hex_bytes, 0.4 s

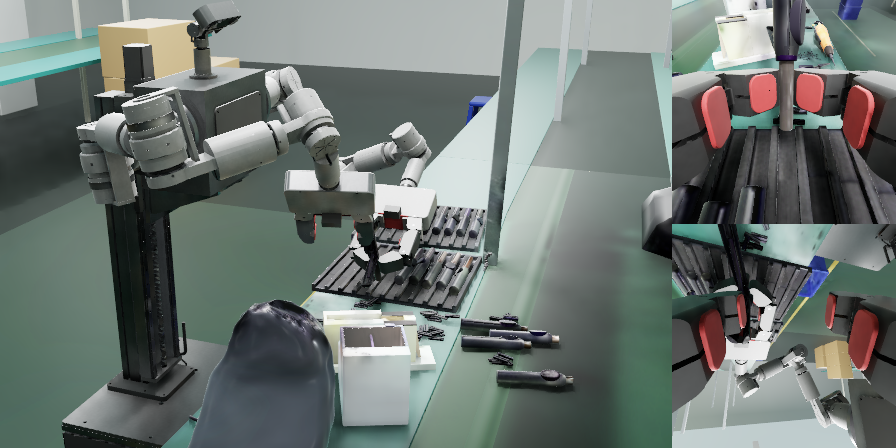R 3 641 1688, 5 67 74, -100 -1 8, 106. L 94 761 1775, -32 39 -86, -93 5 37, 2. Camera 852, 0 34 94, 100 0 0

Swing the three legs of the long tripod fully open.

7318A8862800800800001800800800800800800FFF
